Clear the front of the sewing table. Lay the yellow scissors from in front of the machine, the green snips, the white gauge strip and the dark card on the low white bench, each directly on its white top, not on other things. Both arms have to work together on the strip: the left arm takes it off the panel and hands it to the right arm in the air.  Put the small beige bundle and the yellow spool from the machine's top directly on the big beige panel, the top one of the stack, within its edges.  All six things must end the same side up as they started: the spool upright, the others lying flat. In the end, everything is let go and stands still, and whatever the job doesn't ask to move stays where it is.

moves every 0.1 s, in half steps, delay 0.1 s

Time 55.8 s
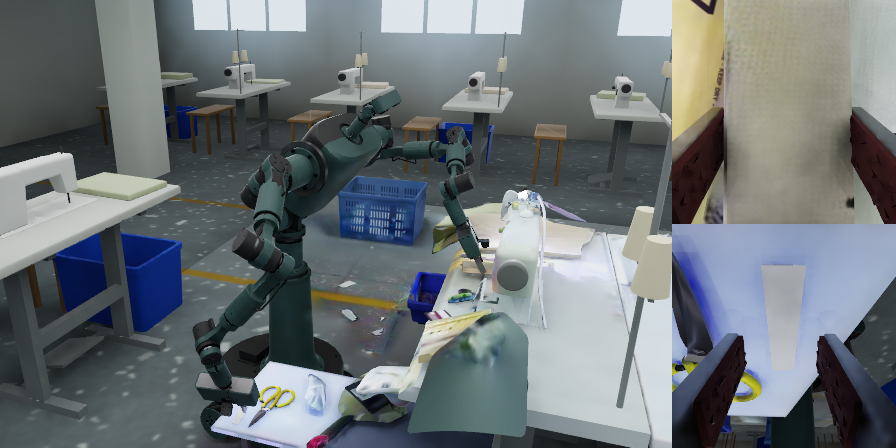C520 R433757589510588546402500521033e465632556 L617693681546589494487500401048e604603750 E505560

R500480500500500500540 L481480507
R500478500500500500540 L481480507
R502478499500500500538 L483480506
R502478499500500500520 L483480506
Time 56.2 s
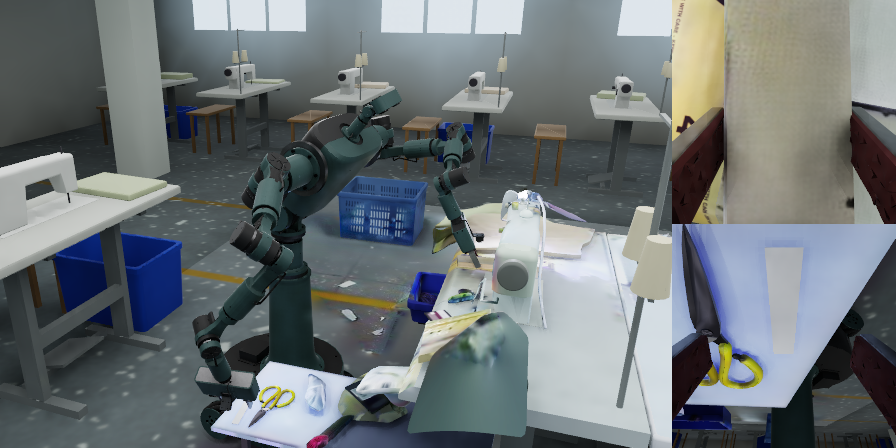C520 R433753589510588546402500521074e465627555 L613689682546589494487500401048e604600750 E505560

R502478499 L481482507
R500488500 L490490502
hold
hold
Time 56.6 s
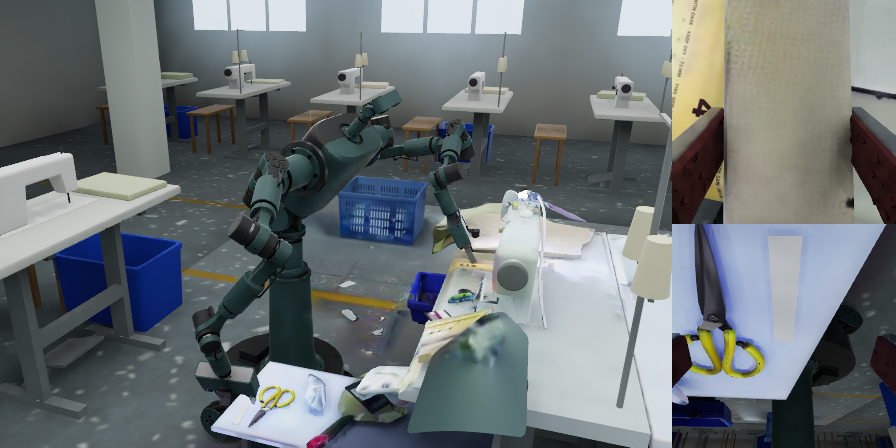C520 R433749589510588546402500521085e464623554 L610686683546589494487500401048e604598751 E505560

hold
L501500513e509506509
L510500541504498505490e533522533
L525500577509498509490e557548566
L542496610509496509490e572570599
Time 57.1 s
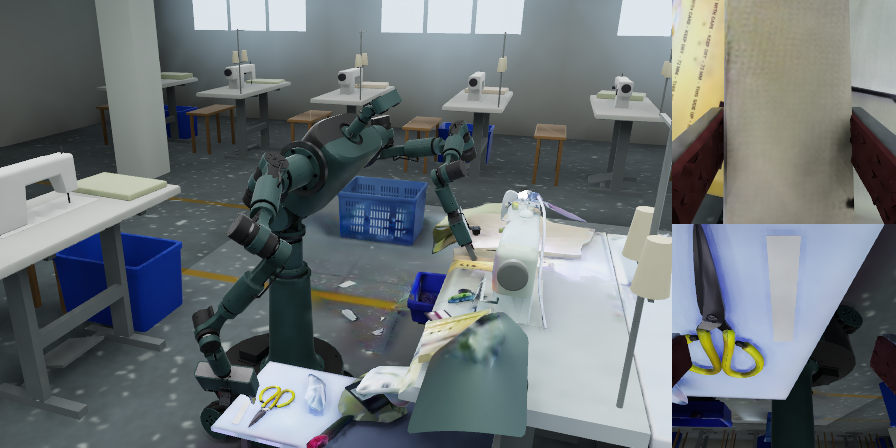C520 R433749589510588546402500521085e464623554 L612685689544590496488502401048e609602757 E505560

L562492634507492506490e571584624
L575490653507486501490e556592639
L579488662505480497490e538590643
L577488661506478493490e519578637
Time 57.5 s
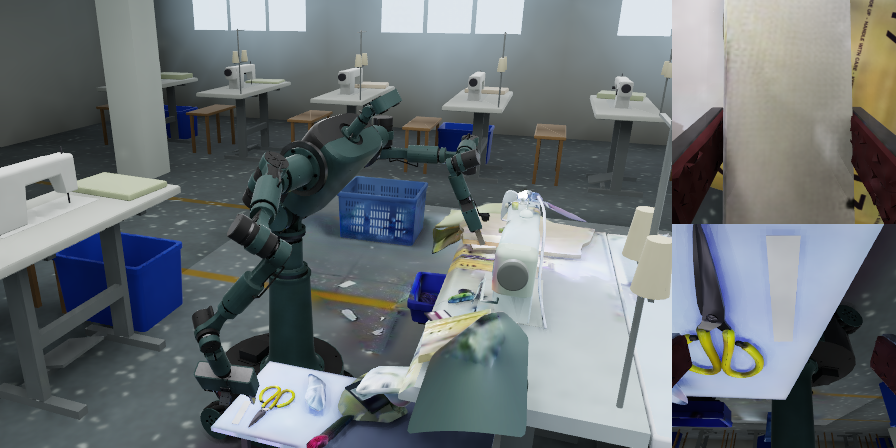C520 R433749589510588546402500521085e464623554 L625682719542590505495507400048e622618781 E505560

L559490636505480491490e504558608
L534494588502486495490e499534569
L511498534501494497490e499512527
L501500506
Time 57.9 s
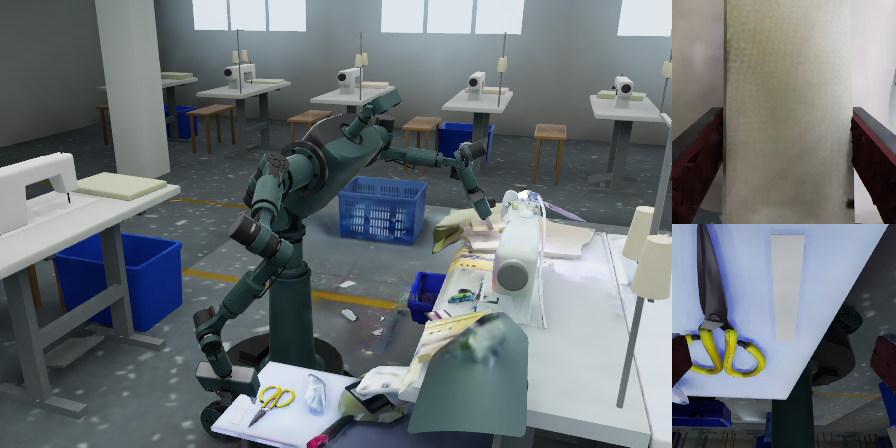C520 R433749589510588546402500521085e465623554 L636680743546588512508510401048e624629802 E505560

hold
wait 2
L508500516496496502490e497514523
L526498561487490501490e487542577
L540494601483482497490e474558616
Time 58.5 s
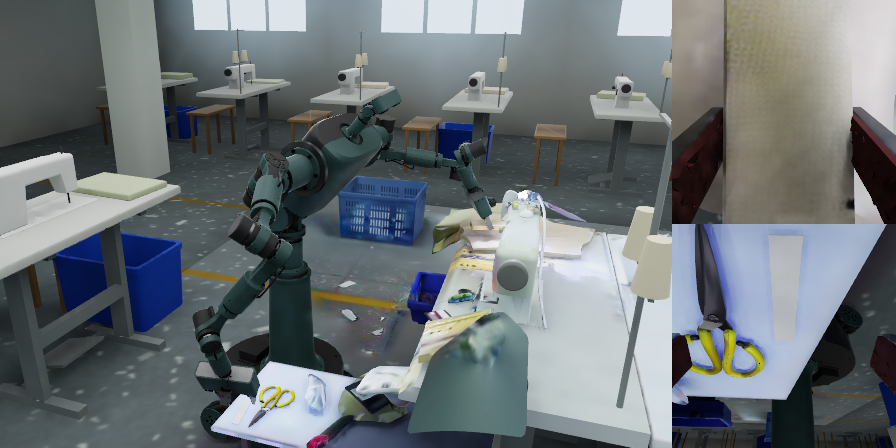C520 R433749589510588546402500521085e464623554 L637680746545589510509507401048e623632806 E505560

L532494593487482495490e472546597
L513498542495492498490e484520543
L502502510
hold
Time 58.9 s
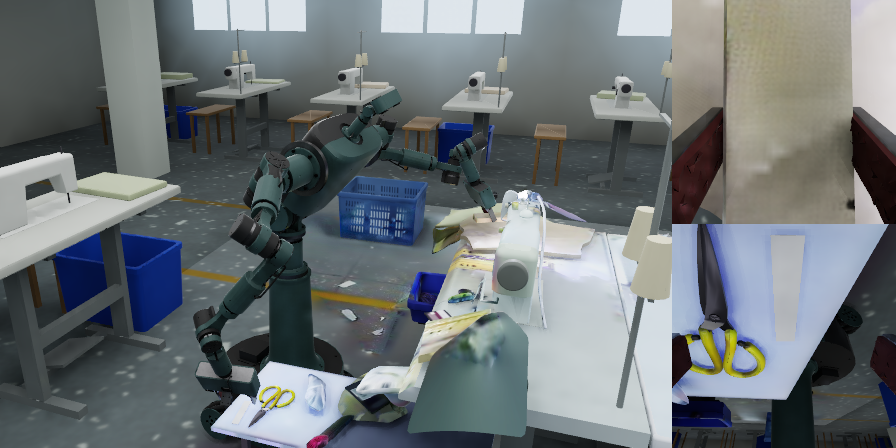C520 R433749589510588546402500521085e465623554 L643679761546588509519500402048e619639822 E505560

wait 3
R517498503501500497500e504496500
R561494514506498493500e521486502
R617484525514494487500e539474504
R662466535518490483500e557458509
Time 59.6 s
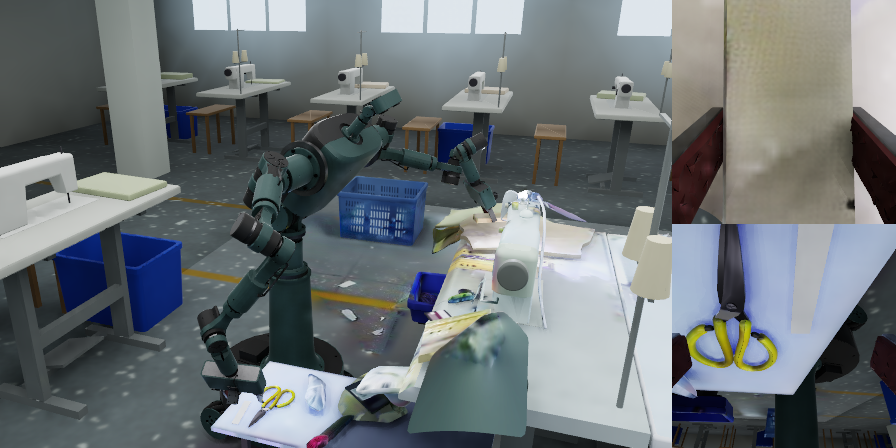C520 R441748591512587549402502520085e468621554 L643679760546588508518500402048e619639822 E505560

R687444546519484480500e570440514
R696420552519476480500e576422522
R688398554517470483500e576404531
R666382553509464487500e570388542
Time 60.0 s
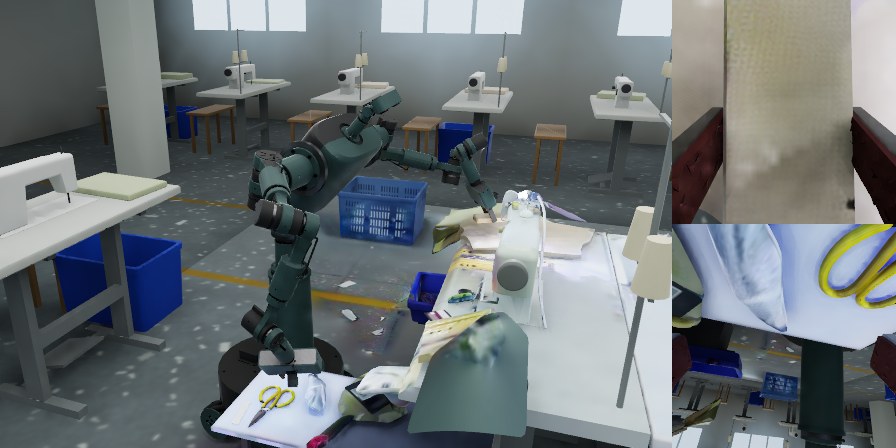C520 R485732602514575564401514505085e483604559 L643679760546588508518500402048e619639821 E505560

R636376547500462491500e559378552
R606380534493462494500e546378560
R575390525488464497500e529384563
R554402517482468499500e517394565
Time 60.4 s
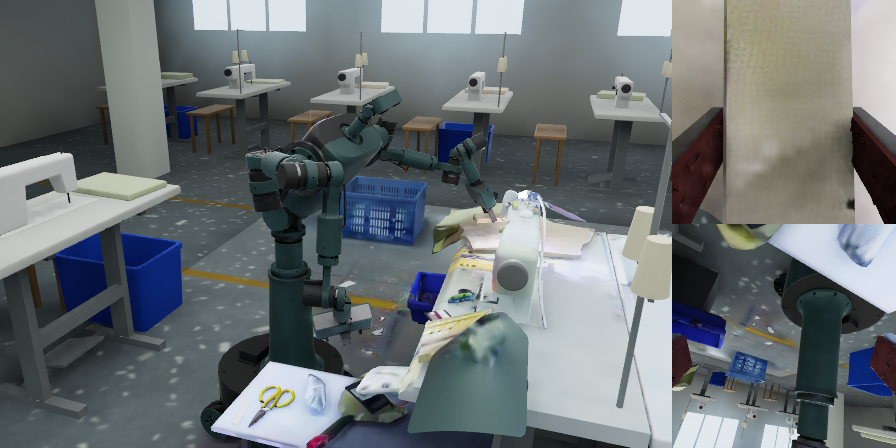C520 R507709610501576565403517481085e493583569 L643679760546588508518500402048e619639822 E505560

R535420508480474500500e508410560
R521442502484480499500e500434548
R511468499490490498500e500464529
R506488499e499486512
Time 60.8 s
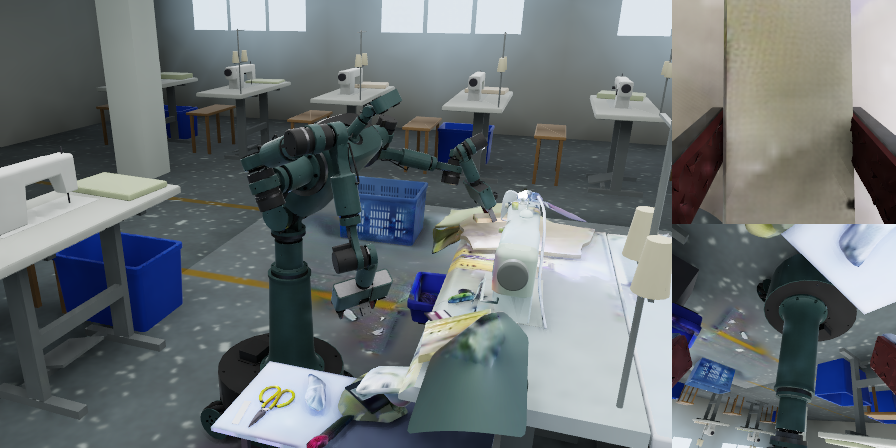C520 R514694612491583555408514463085e495566580 L643679760546588508518500402048e619639822 E505560

hold
hold
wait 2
R506502495496500502500e509498509
R526504479487502506500e525496526
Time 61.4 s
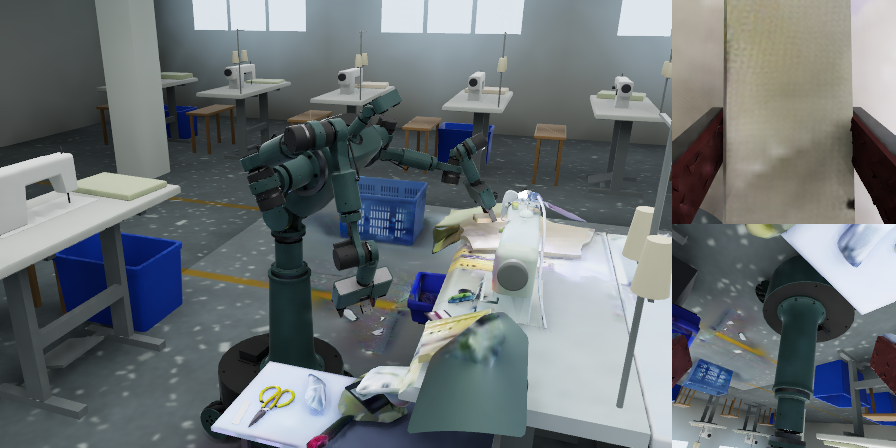C520 R514693612490584553408513462085e497564583 L643679760546588508518500402048e619639822 E505560

R552506465477502506500e544492548
R579504457469504505500e558492568
R604498458462506504500e565494587
R623488471461504501500e565496602
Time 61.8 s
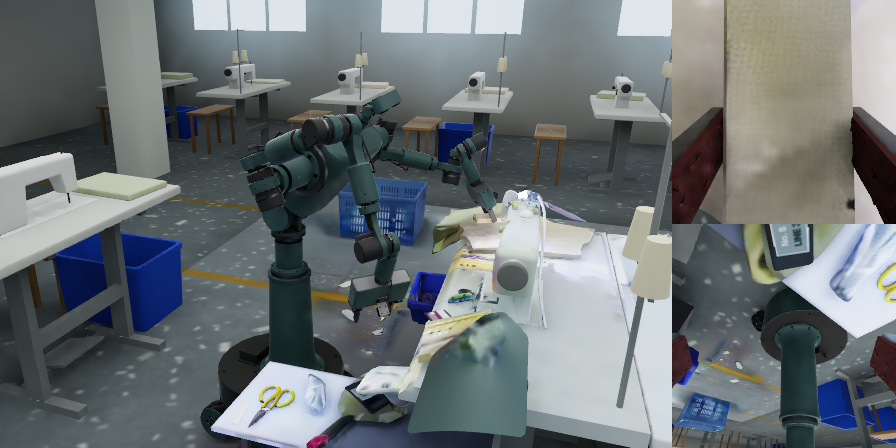C520 R527695604488592537406501465085e505563593 L643679760546588508518500402048e619639821 E505560

R636480490463504495500e560500611
R641474509464504490500e550504611
R634472532468502488500e540506609
R616472545474500488500e529508597
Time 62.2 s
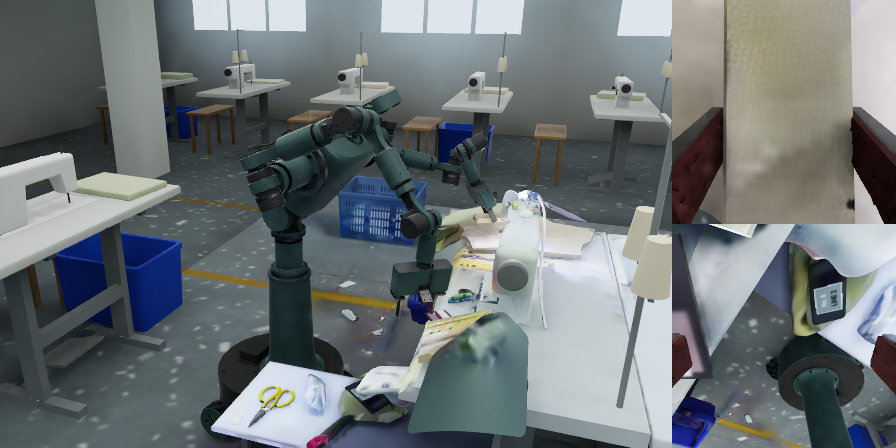C520 R556690603493599511405496470085e517564615 L643679760546588508518500402048e619639821 E505560

R586478544483500488500e518508571
R550486532492500493500e509506544
R519494513e503502516
hold
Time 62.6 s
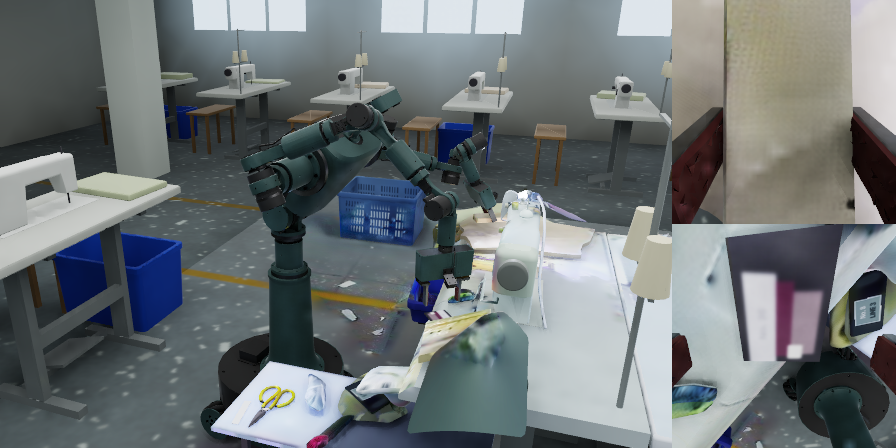C520 R572687611500600500405500470085e521565629 L643679760546588508518500402048e619639822 E505560

hold
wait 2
R499510498 L500506500
R497522495 L501512502
R499528494 L501514502
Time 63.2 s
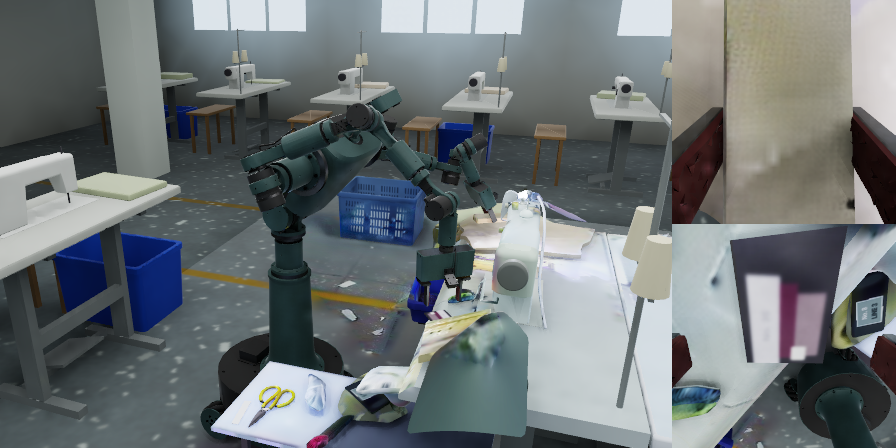C520 R573688611500600500404500471085e521566629 L643680760546588508518500402048e619640822 E505560

R500528496 L500512500
R499518498 L500508500
R499518498 L500514500
R500524500 L500520500
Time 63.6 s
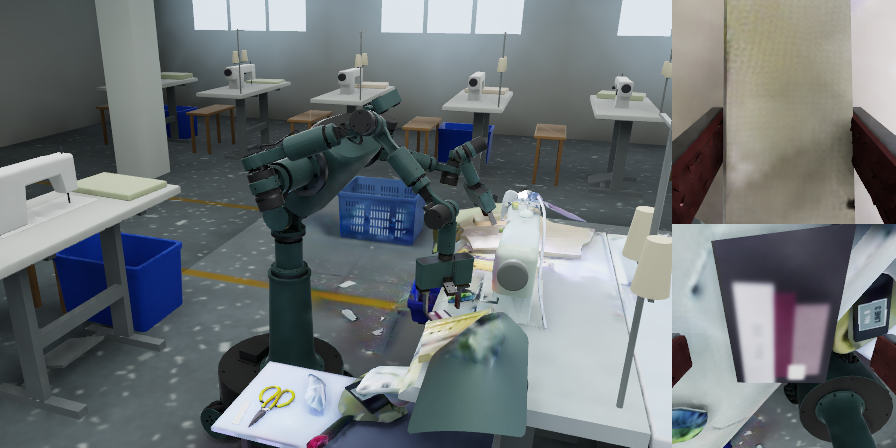C520 R572693610500600500404500471085e523569627 L643683760546588508518500402048e618641822 E505560

R498528501 L500522500
R500520500 L500516500
R500512500 L500516500
R500512500 L500520500
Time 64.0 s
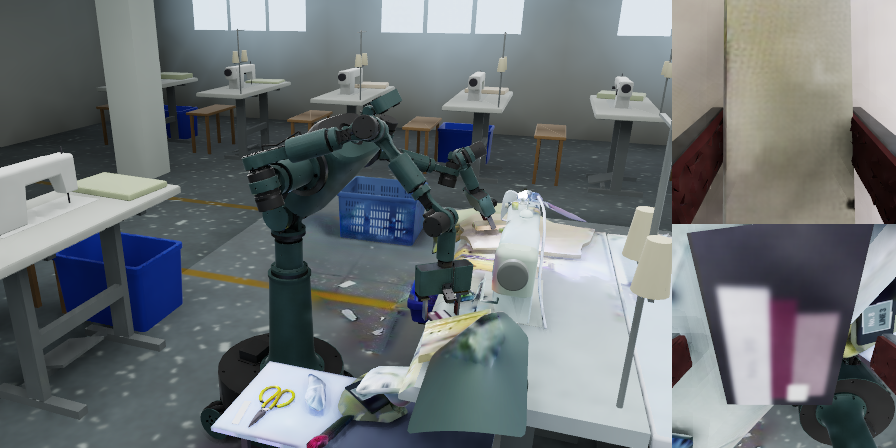C520 R572698610500600500404500471085e525572626 L643687760546588508517500402048e617643823 E505560

R500510500 L501516502
R500508500 L501508502
R500508500 L500506500
R502506499 L500506500
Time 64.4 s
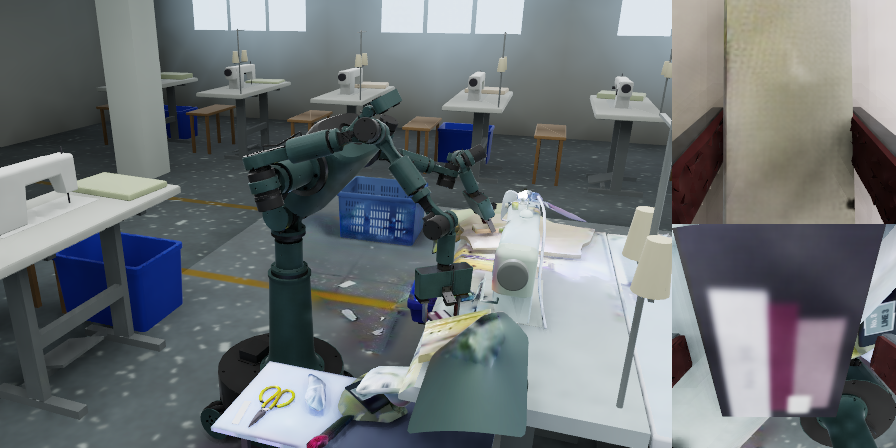C520 R572700610500600500404500471085e525573626 L643690760546588508517500401048e617644824 E505560

R500506500500502500468 L500504500500500500515
R500504500498502501468 L500502500500500500515
R499504498498500501482 L500502500500500500506
R495504498500500500488
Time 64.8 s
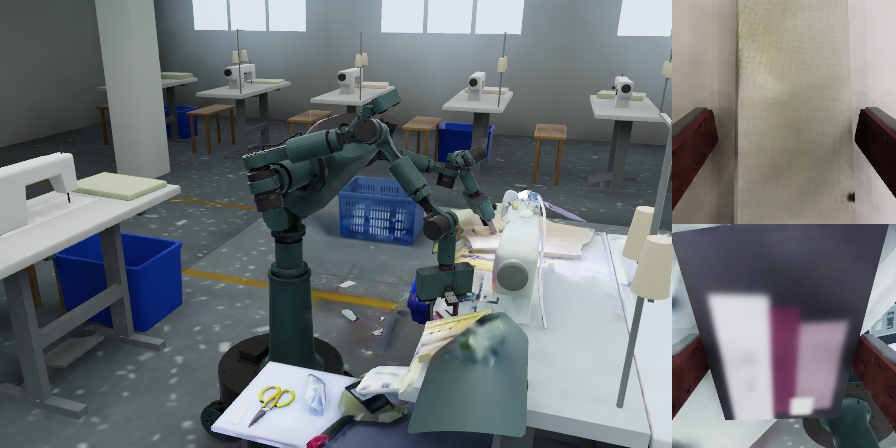C520 R573700610501600500404501471066e525573626 L643690759546588508517499401062e616644824 E505560

R494502496500500500488
R497504497501500502488
R496492500 L499490498
R496480500 L500480500
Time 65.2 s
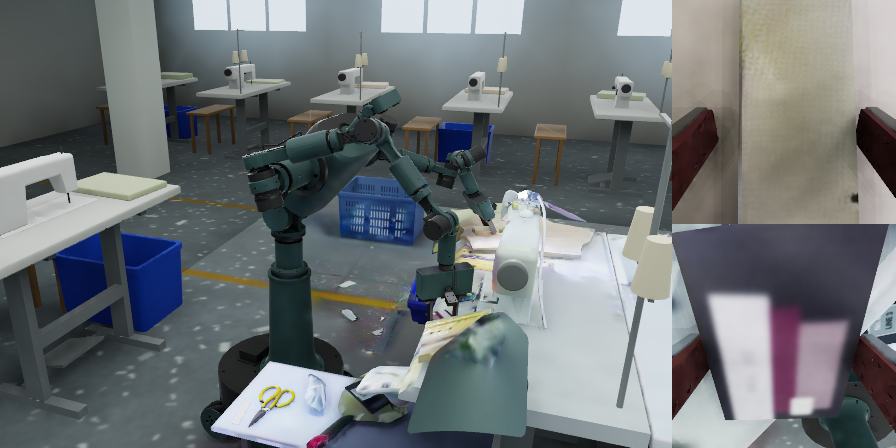C520 R573700610500600500404500471066e525573626 L643690760546588508518500402062e616644824 E505560

R496484500 L500486500
R494484501 L499484498
R492478502 L499478498
R492476502 L501476497
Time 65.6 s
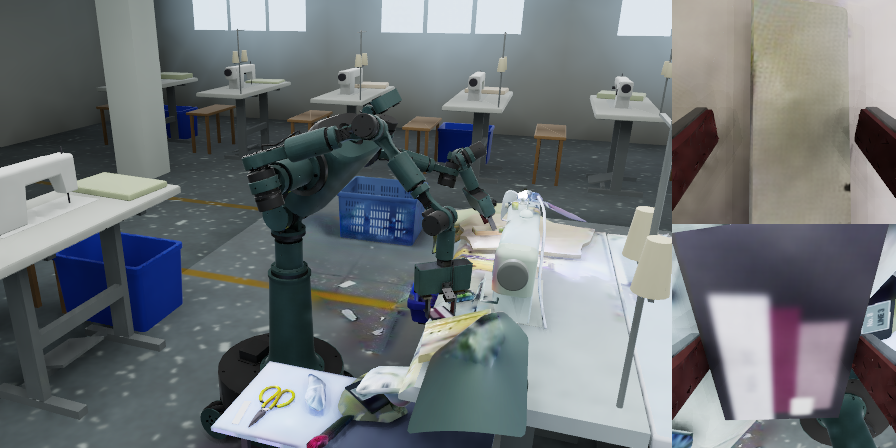C520 R571696610500600500404500471066e524570627 L643686761546588509518500402062e617642824 E505560

R492480502 L501482497
R492482502 L499480498500500500478
R492480502 L499476498500500500478
R492478502 L501474497500500500492
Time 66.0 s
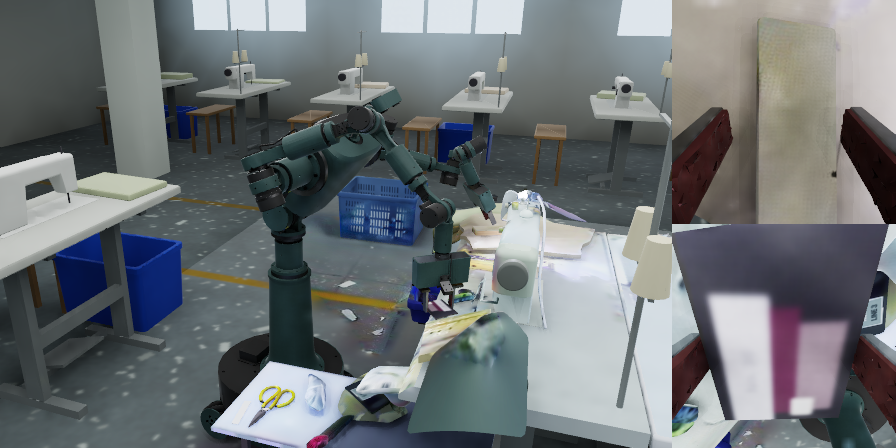C520 R570691611500600500404500471066e522566628 L642681761546588509519500402046e618640823 E505560

R492478502 L502474499
R495488503 L500486500
L499496498
hold
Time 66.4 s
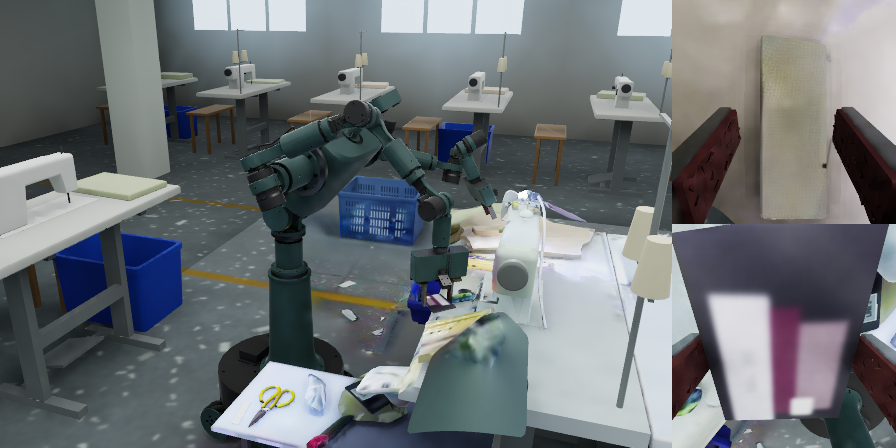C520 R569687611500600500404500472066e520563629 L643677761546588508518500402041e619638822 E505560

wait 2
R488500492498506501490e496496502
R451494474496522506490e486482502
R405484456494540511490e472466502
R370474447491554515490e460452503
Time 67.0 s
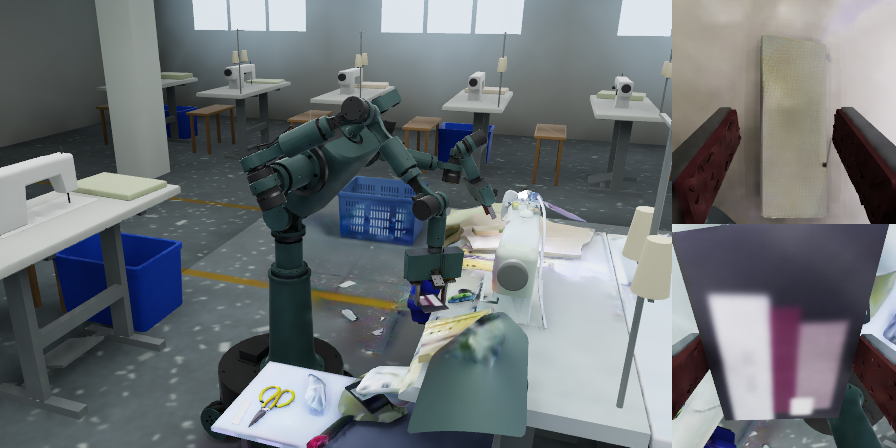C520 R558686607495600498401494487066e516559630 L642677761546588508518500402041e619638822 E505560

R346468452491564515490e452446505
R335468466493568514490e446446507
R341468485492568512490e444450508
R358472503494560511490e446454507
